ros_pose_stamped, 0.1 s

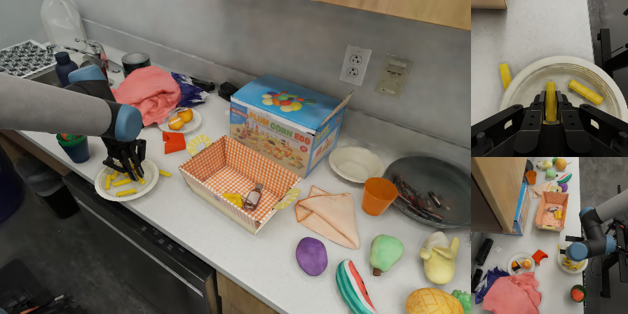R 452 186 37, -2 -34 -94, -100 7 0, 12. Camera 105 -404 672, 60 43 -68, 58 -82 0
pose: {position: {x: 0.4516, y: 0.1859, z: 0.0370}, orientation: {x: 0.673, y: -0.719, z: 0.118, w: 0.125}}
gripper: {position: 0.0121}

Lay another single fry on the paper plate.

pose: {position: {x: 0.4518, y: 0.1866, z: 0.0324}, orientation: {x: 0.673, y: -0.719, z: 0.118, w: 0.125}}
gripper: {position: 0.0250}
